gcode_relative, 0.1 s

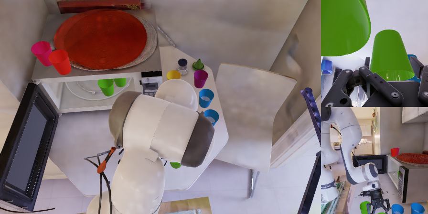R 385 -293 62, 11 -65 -75, 98 17 0, 73. Camera -96 -73 1093, 54 -7 -84, -13 -99 0

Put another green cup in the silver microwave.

G91 G1 X-0.3 Y-0.2 Z0.0 A-0.1 B-0.1 C0.0 S33.4
